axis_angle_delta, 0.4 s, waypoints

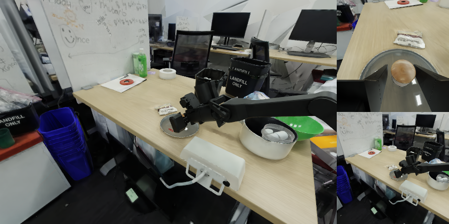R 667 219 43, 79 27 -56, 33 -95 0, 46. Camera 223 467 395, 77 -34 -54, -39 -92 2

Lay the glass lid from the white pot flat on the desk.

position: -2.1 -0.7 3.4; rotation: -0.82 0.57 -0.05 0.2; gripper: 6.1
